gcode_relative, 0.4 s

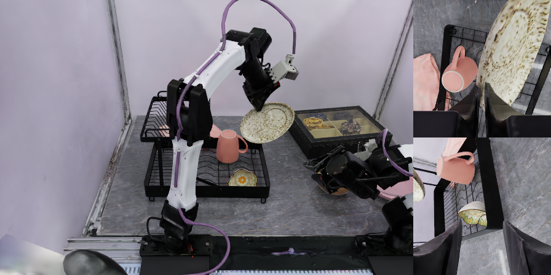R 150 -90 168, 93 22 -31, -14 -55 -82, 46. L 306 56 293, 25 -50 -83, -97 -16 -20, 4. Camera -625 226 790, 83 -1 -55, 0 -100 0

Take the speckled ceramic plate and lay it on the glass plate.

T1 G91 G1 X14.1 Y9.1 Z-2.2 A-0.1 B-7.5 C-1.7 S45.9
T2 G91 G1 X-1.0 Y-31.6 Z-35.5 A-0.8 B7.2 C-0.3 S0.0
